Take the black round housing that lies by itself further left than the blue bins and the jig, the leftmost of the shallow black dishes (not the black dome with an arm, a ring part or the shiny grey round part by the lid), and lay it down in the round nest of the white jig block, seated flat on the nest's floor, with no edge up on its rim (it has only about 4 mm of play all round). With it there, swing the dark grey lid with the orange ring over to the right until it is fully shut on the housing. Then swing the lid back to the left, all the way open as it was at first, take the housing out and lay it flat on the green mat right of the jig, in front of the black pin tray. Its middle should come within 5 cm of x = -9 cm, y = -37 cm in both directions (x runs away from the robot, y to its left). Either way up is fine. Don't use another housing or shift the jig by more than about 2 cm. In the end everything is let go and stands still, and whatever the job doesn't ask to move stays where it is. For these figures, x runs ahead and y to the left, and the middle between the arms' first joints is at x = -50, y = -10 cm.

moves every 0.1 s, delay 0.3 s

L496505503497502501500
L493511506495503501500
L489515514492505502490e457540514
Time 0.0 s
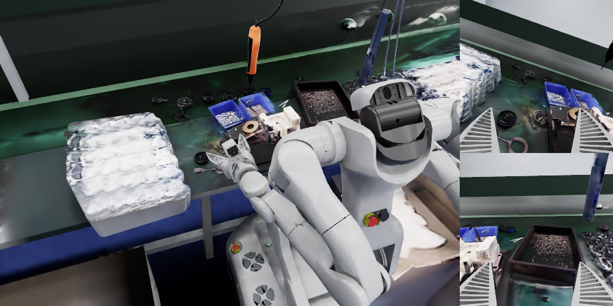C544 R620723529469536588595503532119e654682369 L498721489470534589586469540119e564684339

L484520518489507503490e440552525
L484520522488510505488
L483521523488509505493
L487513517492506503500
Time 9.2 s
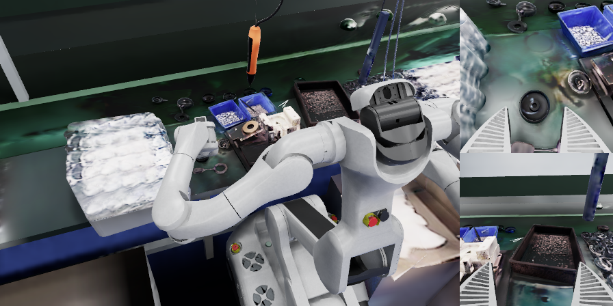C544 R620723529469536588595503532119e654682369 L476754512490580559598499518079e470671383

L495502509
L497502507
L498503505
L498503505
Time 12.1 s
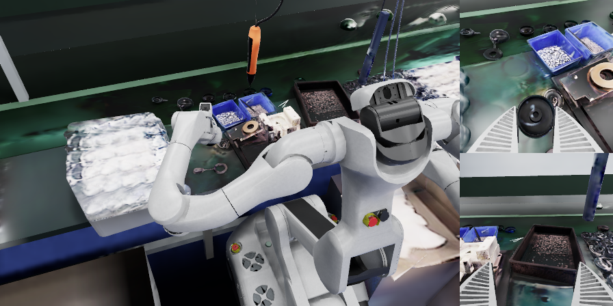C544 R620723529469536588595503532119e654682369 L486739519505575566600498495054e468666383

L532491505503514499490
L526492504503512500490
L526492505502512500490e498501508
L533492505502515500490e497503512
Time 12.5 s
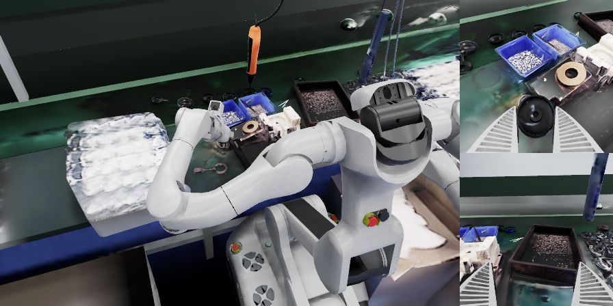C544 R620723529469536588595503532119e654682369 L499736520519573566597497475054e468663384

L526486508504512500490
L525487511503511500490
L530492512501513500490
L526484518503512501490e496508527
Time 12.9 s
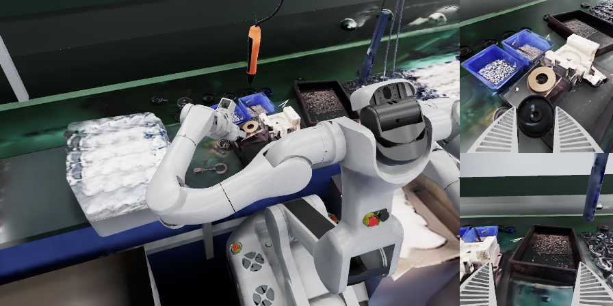C544 R620723529469536588595503532119e654682369 L511734521532571563590497457054e467662388

L522481525504510503490e497521532
L530486524502510501490
L529482528502510502490
L515484523502505502490
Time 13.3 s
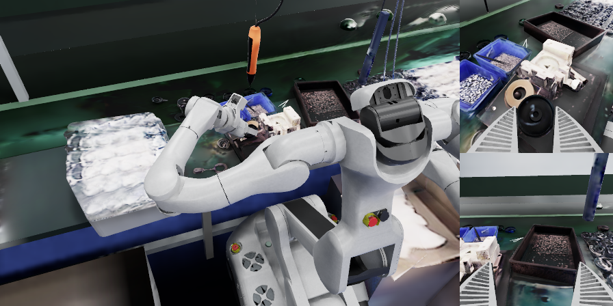C544 R620723529469536588595503532119e654682369 L524734524542571556581497442054e465662398

L514485526501503502490
L520497526498504503490
L524492531499505503490
L516489524500503502490
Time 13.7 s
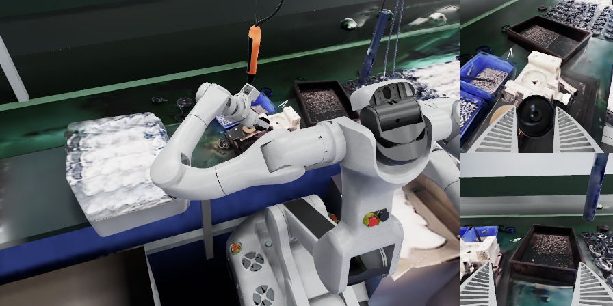C544 R620723529469536588595503532119e654682369 L534732532547572551574499433054e465667413

L515491524499503502490e506489535
L519499526498503503490e510485543
L518492531499503503490
L513491523500502502490
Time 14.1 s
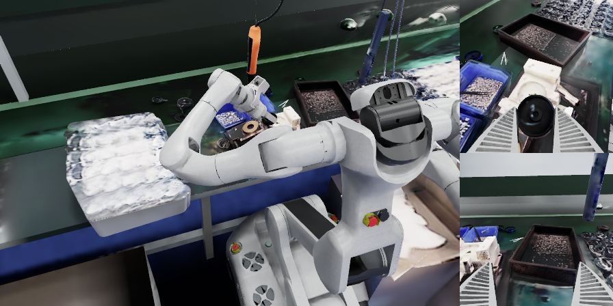C544 R620723529469536588595503532119e654682369 L543732540547576545570499429054e467669430

L509497518500501502490
L509505513498501502490
L509505512498502502490e507487518
L505502509e503485511
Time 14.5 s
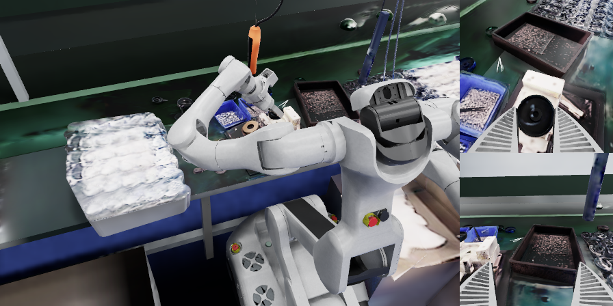C544 R620723529469536588595503532119e654682369 L549732549546578541567499426054e471664444

L500498509
L498503504
L498507502
L498508501
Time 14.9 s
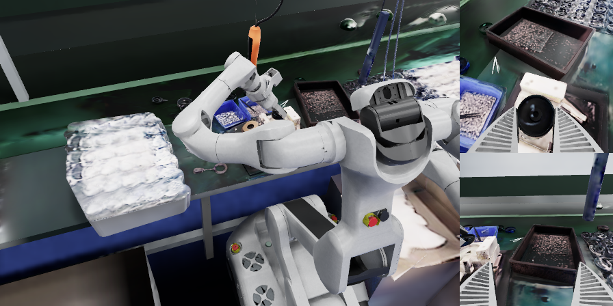C544 R620723529469536588595503532119e654682369 L553735552545580538566499425054e474661450

L498507501e498494499
L498507501e498492499
L496501505
L497501504
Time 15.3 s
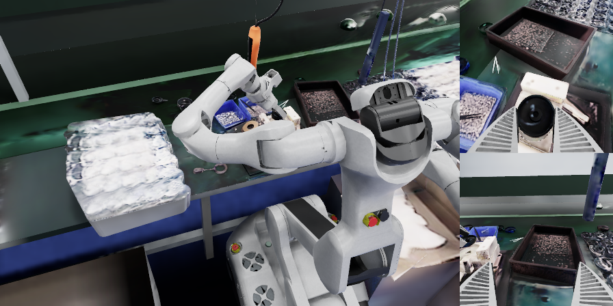C544 R620723529469536588595503532119e654682369 L553737552546580538566499425054e474661450

L498501502
L498501501
L498501501
L499500501
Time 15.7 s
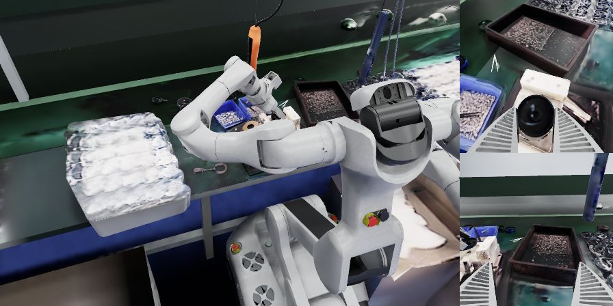C544 R620723529469536588595503532119e654682369 L552738553545580539566499425054e473660450

hold
L498503501
L498505500500499500490
L498503500
L500503499
L501503499
L500504499
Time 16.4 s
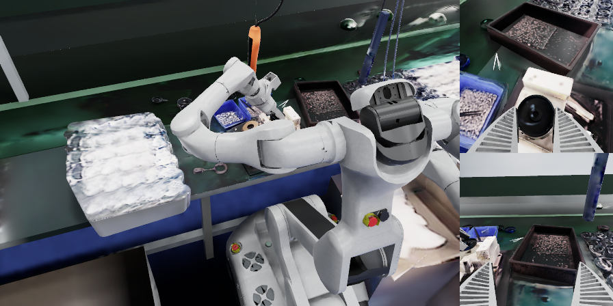C544 R620723529469536588595503532119e654682369 L551740553545580539567499425054e473660449

L500504499e498494499
L500505500e498494499
L498500504
L499502502
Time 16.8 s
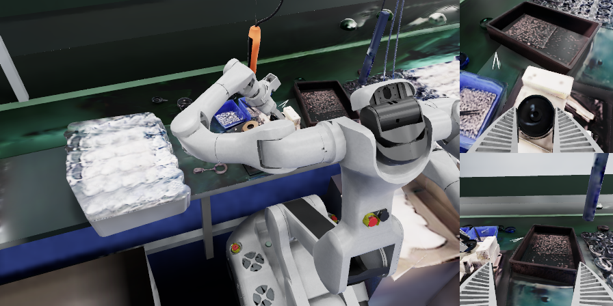C544 R620723529469536588595503532119e654682369 L552741552545580539566499425054e473661449

L499503500
L499503500
L499504500
L500503500
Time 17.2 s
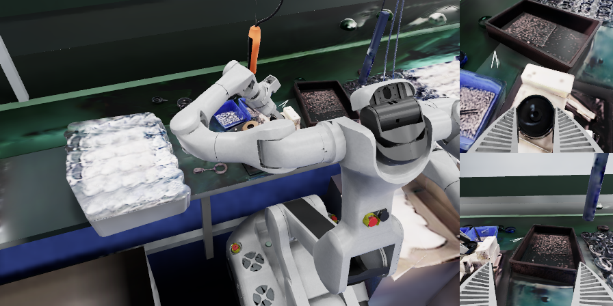C544 R620723529469536588595503532119e654682369 L552742553545580539567499425054e473660449

L500503500
L500503500e498495499
L500503500e498494499
L500500500
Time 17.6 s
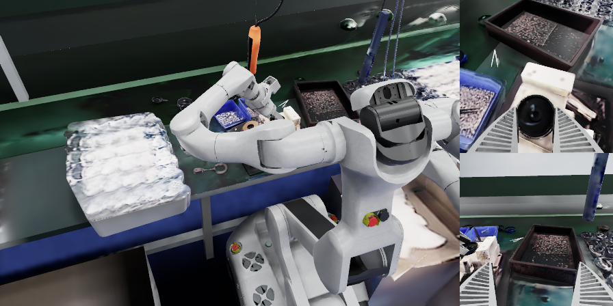C544 R620723529469536588595503532119e654682369 L552743553545580539567499425054e473660449

hold
hold
hold
L500500500500500500516
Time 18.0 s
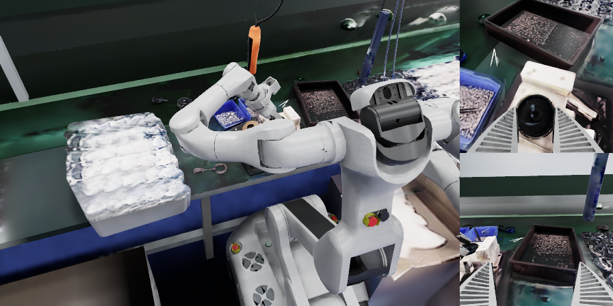C544 R620723529469536588595503532119e654682369 L552744553545580539567499425054e473659449

L500500500500500500516
L500500500500500500512
L498501501
hold
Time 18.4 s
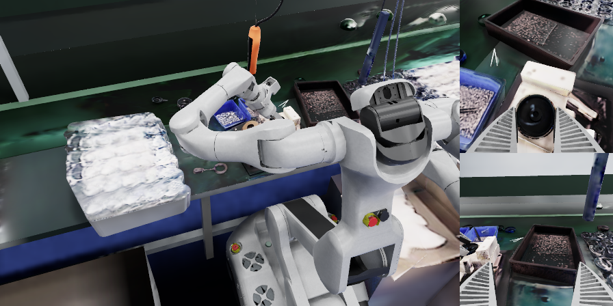C544 R620723529469536588595503532119e654682369 L552744553545580539567499425061e473659449

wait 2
L499490499
L498480497
L501478488505498496500
L502483480510496492500
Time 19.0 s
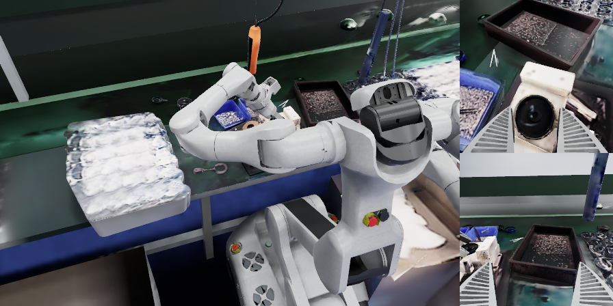C544 R620723529469536588595503532119e654682369 L552744553545580539567499425068e472659448

L502496469511495490500
L502500466512493489500
L501503469511491488500
L499504472510490488500
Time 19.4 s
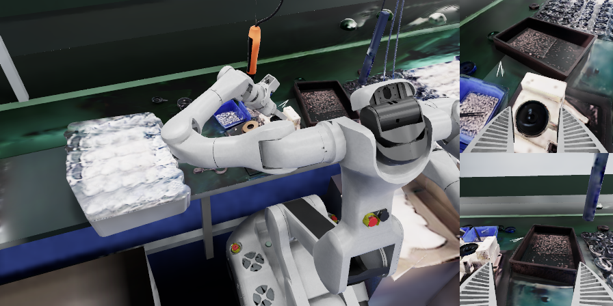C544 R620723529469536588595503532119e654682369 L552735549548572550570503428068e467659437

L497504480508488488500
L496505486506487488500
L496504491506486489500
L496503492506486489500e504518481
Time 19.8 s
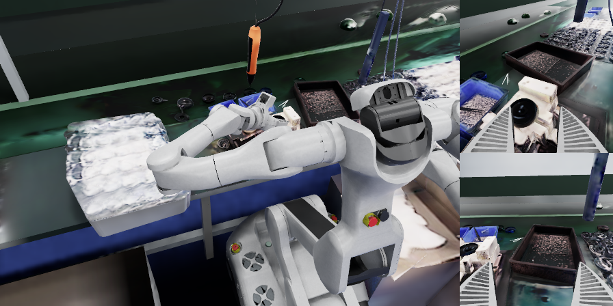C544 R620723529469536588595503532119e654682369 L551733540550553568579503439068e463661415

L498502493506486488500e506524483
L500510488504486487500
L499505492505486487500
L496502495506485488500
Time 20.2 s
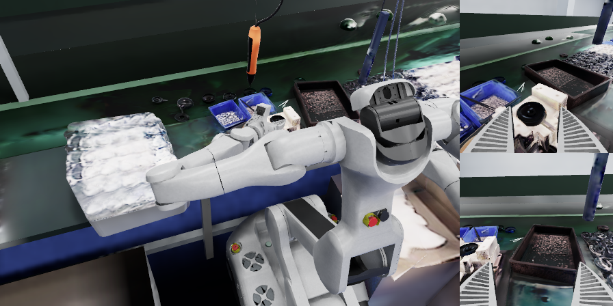C544 R620723529469536588595503532119e654682369 L547732539541538583590497457068e464664406

L496502495506485488500
L496502495506485488500
L495502496506485487500e524545484
L495503496506486487500e527545483
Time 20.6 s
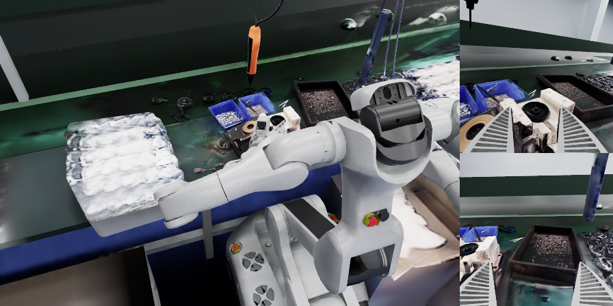C544 R620723529469536588595503532119e654682369 L545734536527524593596485476068e468677402

L493508494503487485500
L490507495501487483500
L487506495499489482495
L487508494498492481495
